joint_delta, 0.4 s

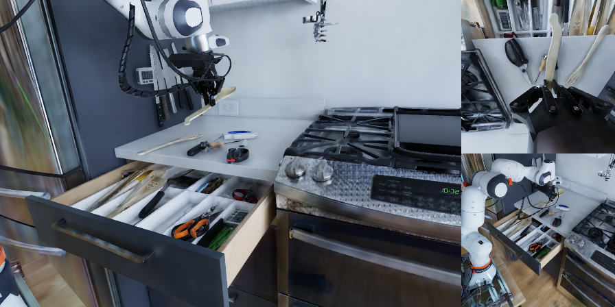R joints 22 19 -7 -95 5 128 -1, 685 199 172, 19 8 -98, -22 97 4, 19. Camera 39 -502 318, 68 65 -33, 68 -73 -6

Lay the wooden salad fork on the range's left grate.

R446546495557507476445481
